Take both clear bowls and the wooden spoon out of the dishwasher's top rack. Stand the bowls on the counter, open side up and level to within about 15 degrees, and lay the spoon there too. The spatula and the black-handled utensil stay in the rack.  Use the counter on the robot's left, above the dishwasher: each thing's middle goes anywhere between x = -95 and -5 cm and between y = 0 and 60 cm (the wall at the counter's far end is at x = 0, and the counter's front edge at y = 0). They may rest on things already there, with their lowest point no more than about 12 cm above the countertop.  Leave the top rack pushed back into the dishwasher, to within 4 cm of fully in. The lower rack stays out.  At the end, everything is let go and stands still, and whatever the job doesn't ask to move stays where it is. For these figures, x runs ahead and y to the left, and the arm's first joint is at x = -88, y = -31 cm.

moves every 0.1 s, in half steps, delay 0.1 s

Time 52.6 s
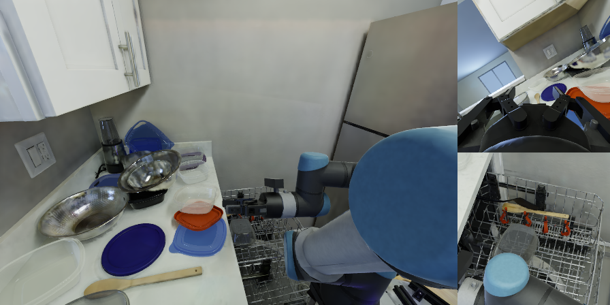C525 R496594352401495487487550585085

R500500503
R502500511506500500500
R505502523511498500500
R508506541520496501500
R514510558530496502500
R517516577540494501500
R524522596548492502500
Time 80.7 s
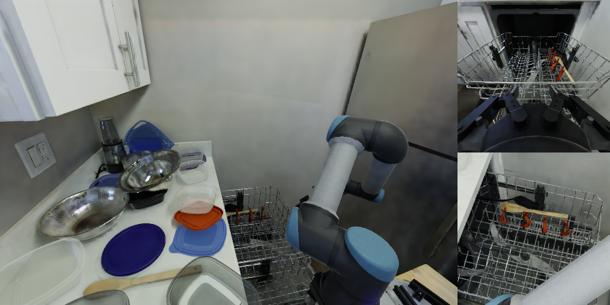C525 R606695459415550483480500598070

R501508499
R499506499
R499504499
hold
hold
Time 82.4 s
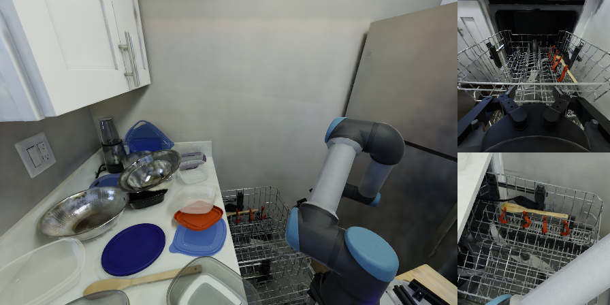C525 R600700457415550483480500598085

R479502495
R482500495
R486500497
R486498497
R487498498
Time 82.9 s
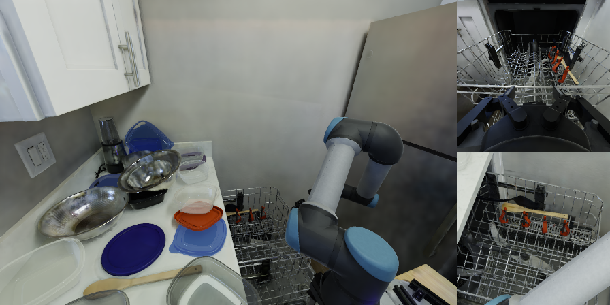C525 R598700456415550483480500598085

R487498498
R487496498
R485496498
R482496498
R479496498
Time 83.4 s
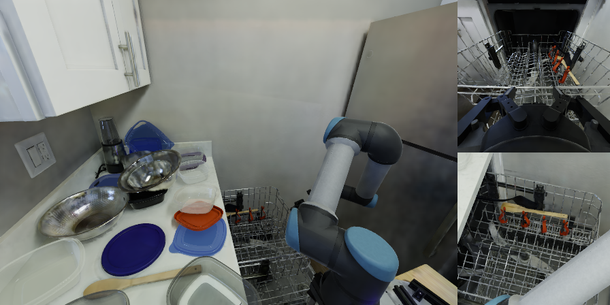C525 R596700456415550483480500598085

R476496498
R472496496
R468496495
R461496493
R455496493
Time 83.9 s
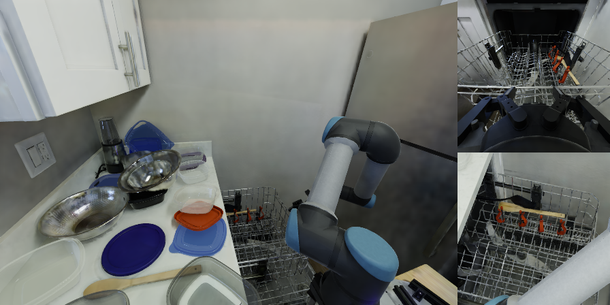C525 R593700455415550483481500598085

R463496493
R461496493
R459496494
R455496493
R452496493
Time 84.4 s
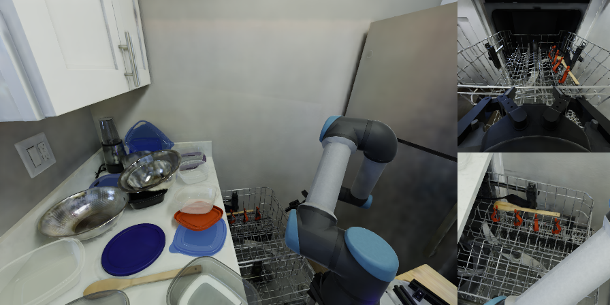C525 R587700454415550483481500598085

R449494493
R448494491
R448494491
R448494491
R458494493
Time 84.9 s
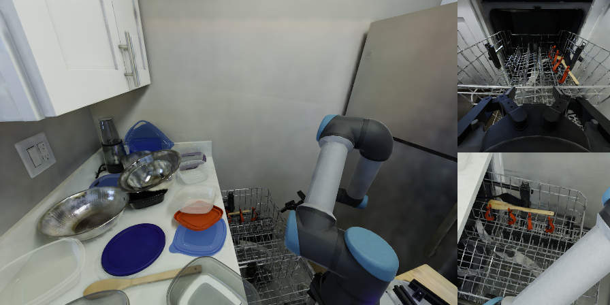C525 R580700453415550483480500598085

R458494493
R458494493
R454494491
R451494491
R449494490
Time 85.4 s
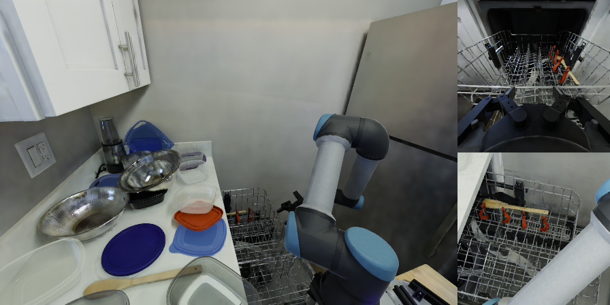C525 R574700452415550483480500598085

R448494491
R448494491
R448494491
R459494491
R459496491
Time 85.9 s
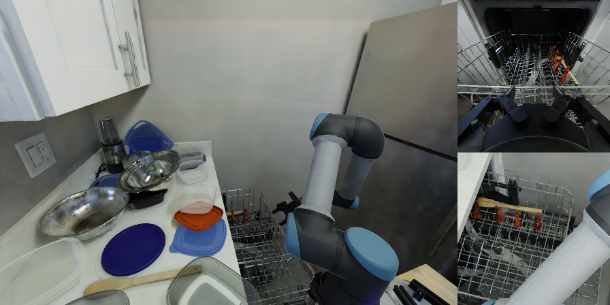C525 R566700450415550483480500598085

R458496493
R454494491
R451494491
R448494491
R448494491
